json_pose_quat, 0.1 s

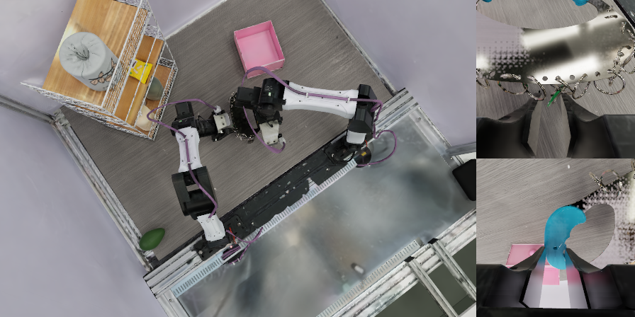R 286 -83 142, -1 -1 -100, 35 94 -2, 28. L 306 29 75, -33 -88 -35, -94 34 2, 24. Camera 90 154 1181, 9 -6 -99, -58 -81 0
{"right": {"position": [0.286, -0.083, 0.142], "rotation": [0.002, -0.180, -0.984, 0.008], "gripper": 0.028}, "left": {"position": [0.306, 0.029, 0.075], "rotation": [0.471, 0.477, -0.670, 0.319], "gripper": 0.024}}

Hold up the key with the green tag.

{"right": {"gripper": 0.000}, "left": {"gripper": 0.019}}
